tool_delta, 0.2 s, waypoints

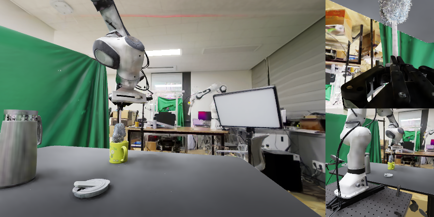R -213 -56 687, -34 57 75, -91 -1 -41, 6. Camera 206, 0 -8 100, 100 -1 0

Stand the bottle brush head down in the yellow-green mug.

R526499526499505499495
